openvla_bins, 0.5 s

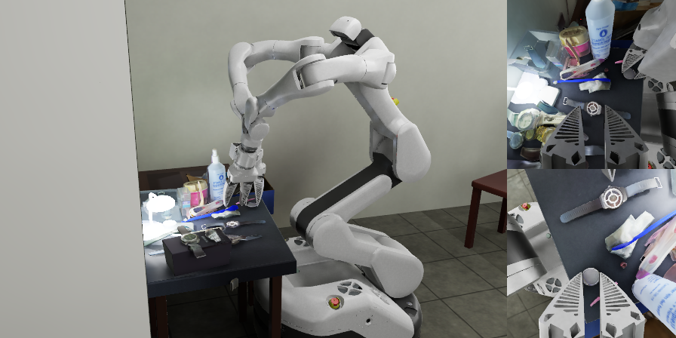R -6 128 2137, 0 94 34, -99 -5 13, 36. L -71 119 1954, -23 79 57, 90 -6 44, 52. Camera 877, 0 -94 -34

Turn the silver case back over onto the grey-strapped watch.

130 106 119 121 132 123 70 132 115 117 143 131 146 115
